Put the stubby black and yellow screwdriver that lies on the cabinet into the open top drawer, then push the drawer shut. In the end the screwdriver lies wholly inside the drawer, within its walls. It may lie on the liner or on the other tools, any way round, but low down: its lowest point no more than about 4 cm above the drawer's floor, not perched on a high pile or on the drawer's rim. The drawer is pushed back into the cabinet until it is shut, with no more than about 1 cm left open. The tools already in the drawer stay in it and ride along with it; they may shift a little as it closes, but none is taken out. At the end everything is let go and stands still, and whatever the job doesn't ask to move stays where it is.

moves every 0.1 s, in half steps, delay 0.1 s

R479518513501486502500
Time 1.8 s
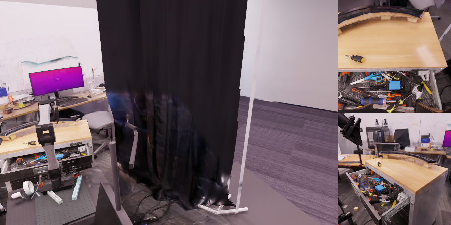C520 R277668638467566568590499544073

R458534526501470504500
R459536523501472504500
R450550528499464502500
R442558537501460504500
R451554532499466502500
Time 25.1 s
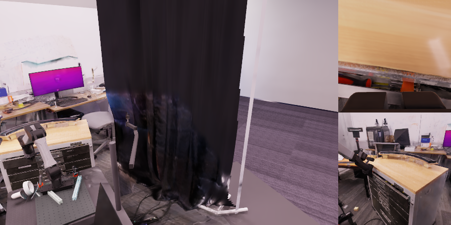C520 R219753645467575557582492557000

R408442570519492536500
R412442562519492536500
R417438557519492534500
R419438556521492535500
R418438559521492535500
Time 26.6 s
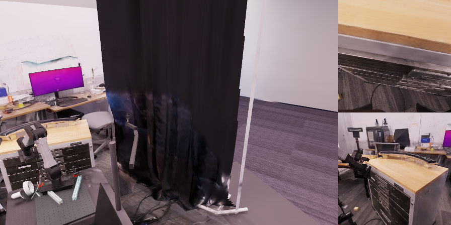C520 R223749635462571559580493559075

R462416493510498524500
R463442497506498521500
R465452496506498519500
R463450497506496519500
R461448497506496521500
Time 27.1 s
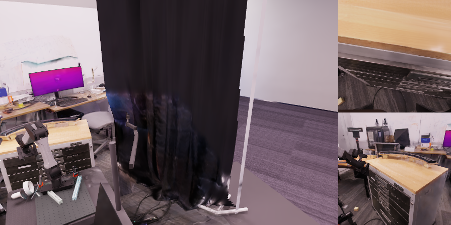C520 R223743634461569561581494559074

R462450499506496519500
R467454502508496519500
R472464504507498515500
R479478506503498510500
R489490504
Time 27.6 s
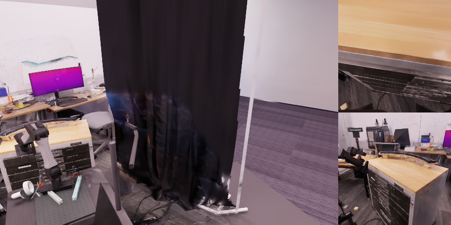C520 R219737633456564563581498559074

R492496502
hold
hold
hold
R502504501
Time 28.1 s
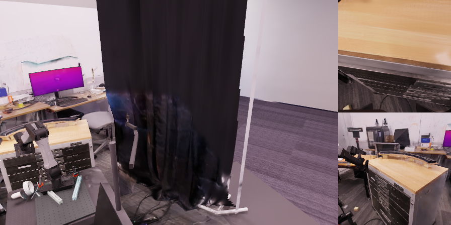C520 R218736633454563562580500560074

R504506499
R504506499
R504506499
R504506499
R504506499
R504506499
R504506499
R504506499
R504506499
R501512504499500498460
R499516509499500498460
R496522514499500498460
R492524515499500498461
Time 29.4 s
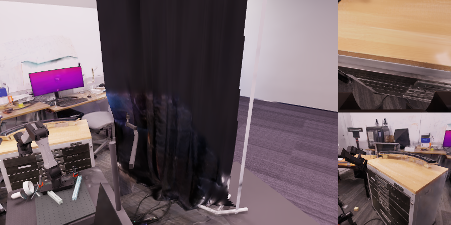C520 R217737634454564562580500560017

R489522518500500500483
R488518522
R487514527
R488514529
R489510524504498505500
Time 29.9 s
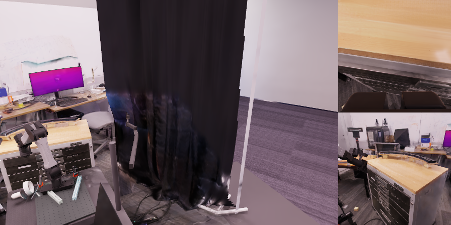C520 R216741636455565561580499559000

R487508525504498505500
R485508526505498503500
R484512530
R484512530
R487512531
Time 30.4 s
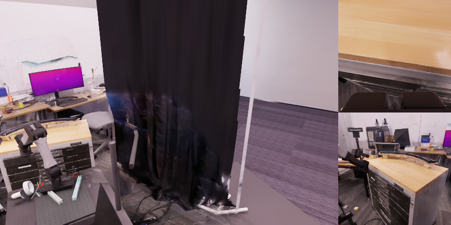C520 R215744639455565561580499560000

R487510531
R487508531
R486506529
R487504531
R487504531
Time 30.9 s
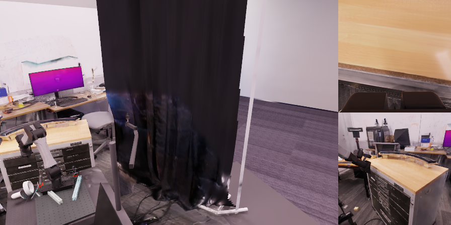C520 R213745643455564562580499560000

R487504533
R490506530
R492508528
R494510527
R490510535
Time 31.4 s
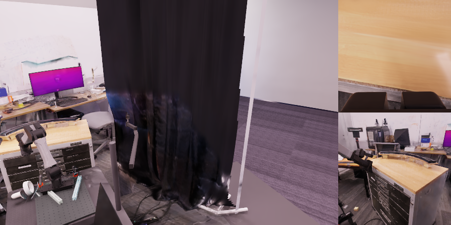C520 R211744646455565561580499560000

R487510540
R486510544504500505500
R485510546504500505500
R485510546504500505500
R483510547506502505500
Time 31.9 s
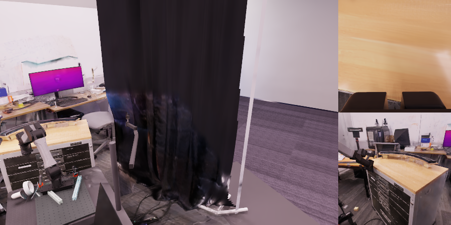C520 R210744648455566560580499561000

R480510552507502508500
R477510561509502510500
R472510567510502512500
R472510571513504515500
R467510577515504516500
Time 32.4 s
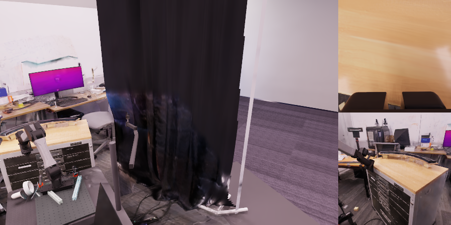C520 R210744648458571556579498562000

R464508582519504519500
R462508587519504519500
R459508592520506523500
R458508595522506525500
R458508595525506526500
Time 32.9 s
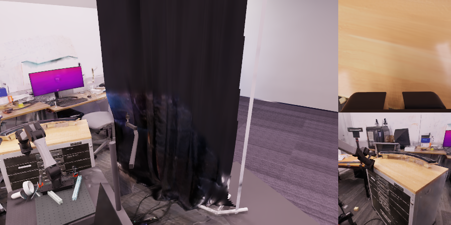C520 R210744648460575553578497563000

R500500500500500500500
hold
R499502504
R500502506
R506500494
R511498482
R523492458500500500537
R530482443500500500537
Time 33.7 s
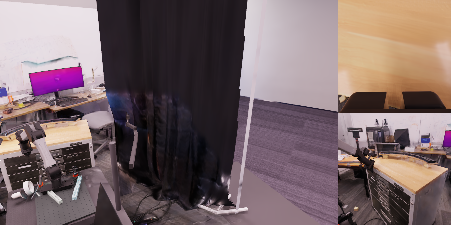C520 R212747646462577551578497563007

R520466456503502503530
R507450462509502508540
R505450469509502508535
R515462468506504505524
R515468473505504503500
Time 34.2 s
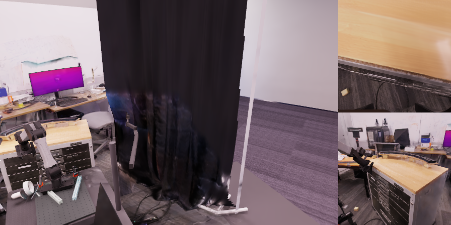C520 R216743637461577551577497563075

R516466470
R520462464
R518466469
R514474479
R512486490
